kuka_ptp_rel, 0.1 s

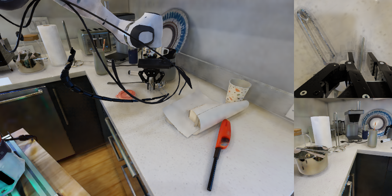R joints -23 29 4 -95 -1 124 -50, 640 -220 27, -1 1 -100, -52 85 2, 28. Camera 67 -597 405, 68 48 -55, 57 -82 0

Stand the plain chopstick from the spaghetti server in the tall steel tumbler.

PTP_REL {A1 0.07, A2 0.06, A3 -0.02, A4 0.06, A5 -0.07, A6 -0.05, A7 0.09}
GRIP(25.4)
